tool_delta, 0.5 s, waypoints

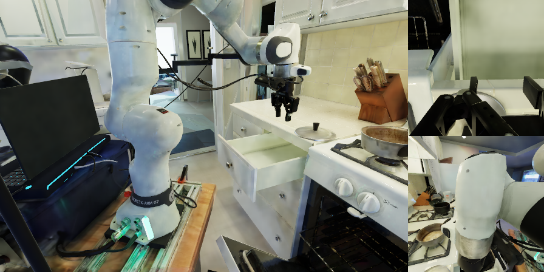R 317 262 805, 6 100 4, -32 -2 95, 55. Camera 350, -2 38 93, 100 6 0

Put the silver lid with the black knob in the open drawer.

R378453461502502500500
